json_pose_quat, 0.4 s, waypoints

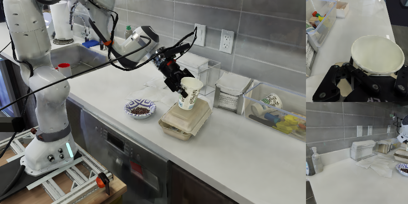R 445 -326 169, 8 -83 -56, -99 -13 5, 80. Camera -344 -898 688, 61 61 -50, 71 -71 0
{"arm": {"position": [0.445, -0.326, 0.169], "rotation": [0.327, 0.671, -0.573, 0.338], "gripper": 0.080}}

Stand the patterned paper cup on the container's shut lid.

{"arm": {"position": [0.445, -0.327, 0.166], "rotation": [0.318, 0.664, -0.581, 0.346]}}
